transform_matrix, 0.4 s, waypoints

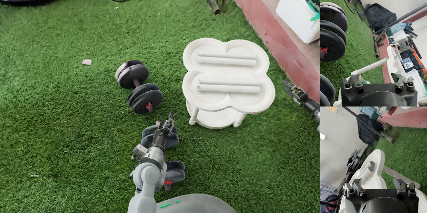R 519 -604 364, 94 19 -27, -13 -52 -84, 75. L 523 -77 317, 81 -49 -30, 2 -50 86, 74. Camera 131 61 1245, 43 -11 -90, -25 -97 0
right matrix: 0.302 -0.132 0.944 0.519 -0.833 -0.519 0.194 -0.604 0.464 -0.845 -0.267 0.364; gripper: 0.075
left matrix: 0.581 0.017 0.814 0.523 0.708 -0.504 -0.495 -0.077 0.402 0.863 -0.305 0.317; gripper: 0.074

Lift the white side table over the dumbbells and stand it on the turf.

right matrix: 0.176 -0.182 0.967 0.610 -0.956 -0.265 0.124 -0.619 0.234 -0.947 -0.221 0.329; gripper: 0.069
left matrix: 0.559 0.043 0.828 0.558 0.805 -0.264 -0.530 -0.158 0.196 0.964 -0.182 0.335; gripper: 0.068
